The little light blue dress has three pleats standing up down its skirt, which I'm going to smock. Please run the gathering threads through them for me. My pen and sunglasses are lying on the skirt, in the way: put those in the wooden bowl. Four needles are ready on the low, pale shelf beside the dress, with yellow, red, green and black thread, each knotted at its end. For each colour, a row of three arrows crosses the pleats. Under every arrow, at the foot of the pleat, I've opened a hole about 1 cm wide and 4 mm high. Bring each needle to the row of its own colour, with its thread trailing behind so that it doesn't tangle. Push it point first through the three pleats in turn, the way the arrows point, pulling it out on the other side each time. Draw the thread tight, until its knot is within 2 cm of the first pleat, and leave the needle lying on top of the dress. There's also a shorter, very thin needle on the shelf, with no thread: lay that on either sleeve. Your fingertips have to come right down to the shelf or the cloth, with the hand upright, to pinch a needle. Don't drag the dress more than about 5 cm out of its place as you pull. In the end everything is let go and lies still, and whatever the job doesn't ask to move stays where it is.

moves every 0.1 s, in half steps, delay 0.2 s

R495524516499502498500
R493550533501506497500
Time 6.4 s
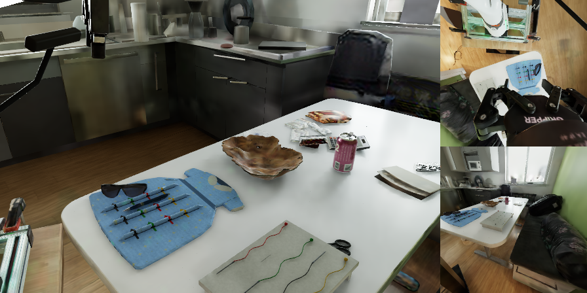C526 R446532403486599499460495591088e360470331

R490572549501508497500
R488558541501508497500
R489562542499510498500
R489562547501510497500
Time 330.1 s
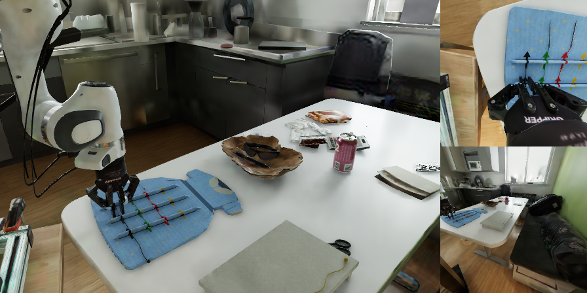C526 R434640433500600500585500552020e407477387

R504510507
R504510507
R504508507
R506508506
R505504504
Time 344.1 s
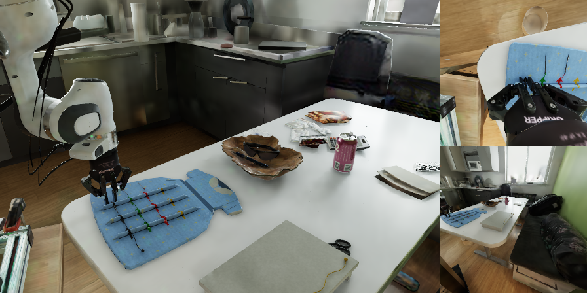C526 R425642447500600500586500552020e402480393

hold
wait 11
R500500500500500500493
R500500500500500500493
R500502500500500500495
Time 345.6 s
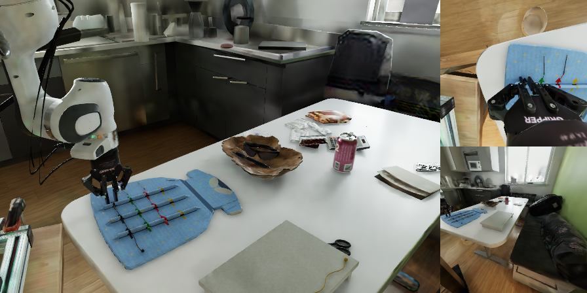C526 R425642448500600500585500552019e403480393

R499498498
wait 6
R499498498500502500494
R499498498500502500494
R499498498500502500495
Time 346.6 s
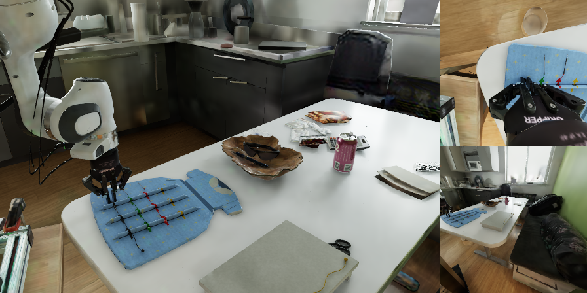C526 R425642448500600500585500552013e403480393

hold
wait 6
R499498498500500500493
R499498498500500500493
R499498498500500500495
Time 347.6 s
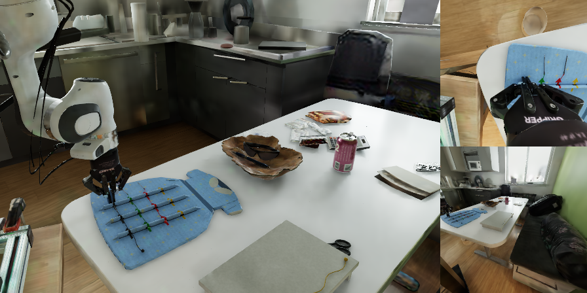C526 R425642448500600500586500552006e402480393

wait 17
R501498502
hold
hold
hold
R500502500
R496506497
R498506496
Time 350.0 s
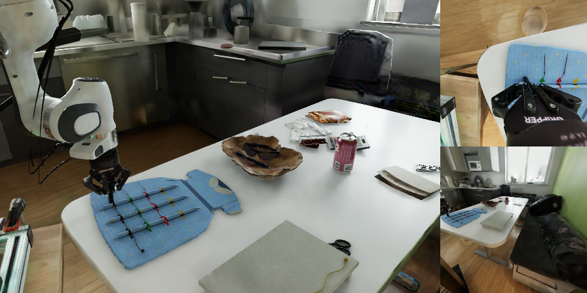C526 R425642447500600500586500552001e402480393

R497506499
R496506505
R492508511
R490508519
R488508527
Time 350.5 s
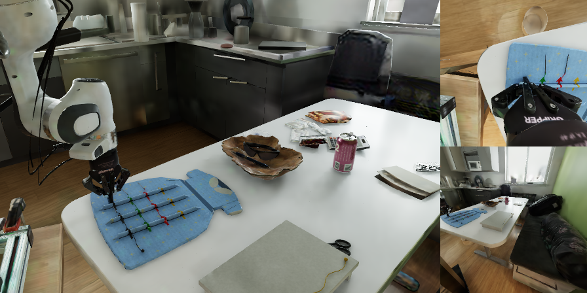C526 R425642447500600500586500552001e402480393

R486508533
R485508535
R485510535
R487514534
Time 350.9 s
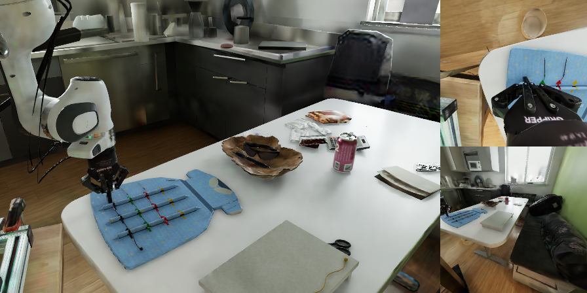C526 R423641449500600501586499552001e401480393

R487516534
R489518534
R489518534
R489518534
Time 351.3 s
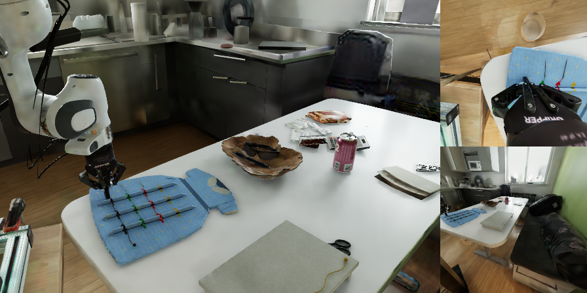C526 R420640453500600502586499552001e400480394

R489518534
R489518531
R492518527
R495516523494500501500
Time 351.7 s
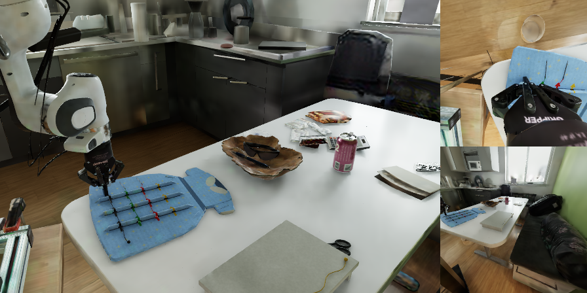C526 R418640457500600502586499551001e399481395

R495514523494500501500
R496512525
R496512523
R500514516
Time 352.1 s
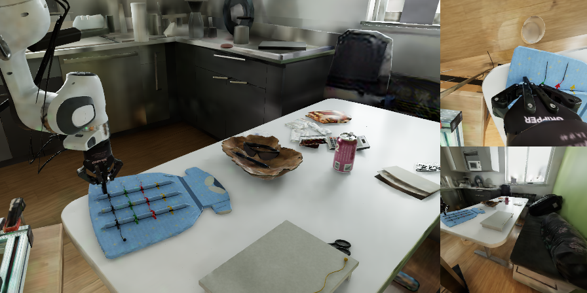C526 R417640459500600502586499551001e398482396

R501516511
R502518508
R502518508
R502516508
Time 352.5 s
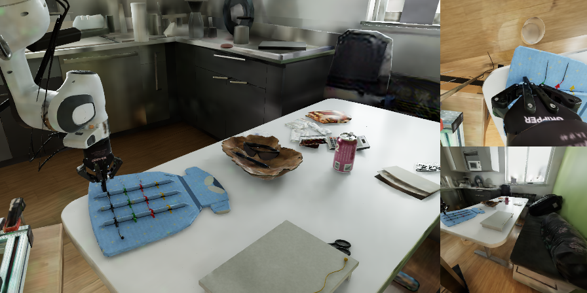C526 R416640461499600502586500551001e398482396

R502514508
R504510507
R502506504
hold
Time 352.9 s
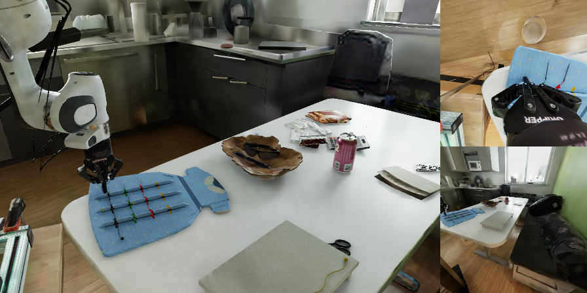C526 R416642461499600500586501551001e398483398

hold
hold
hold
hold
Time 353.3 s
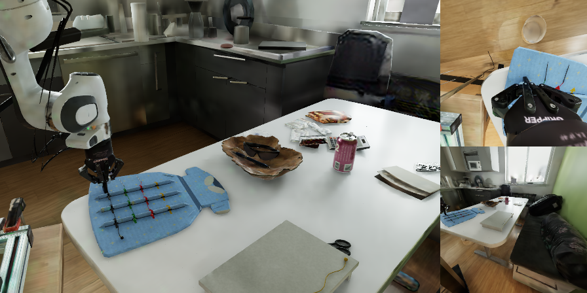C526 R416642462499600500586501551001e398484398

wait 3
R501496497
R501490497
R503488496
R503484494
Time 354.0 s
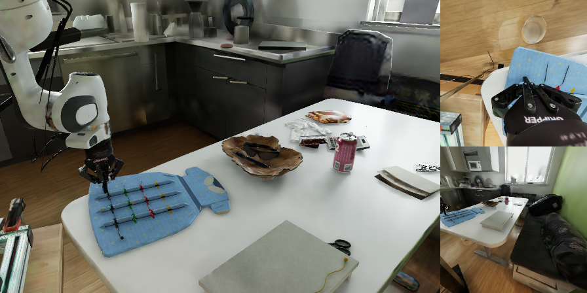C526 R416642462499600499586501551001e398484398

R505484488
R506484481
R508484473500498500500
R513484466
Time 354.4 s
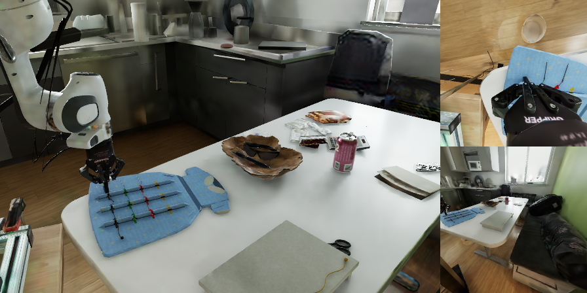C526 R417642462500600499586500551001e398484398

R516484457500496500500
R516484455
R518484454503494501500
R520484453503492501500
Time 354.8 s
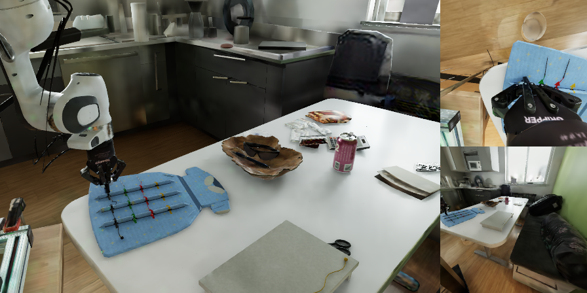C526 R419642459500600498586500551001e398483398

R521484450504492503500
R522484449504494503500
R521484450504494503500
R517484452504494503500
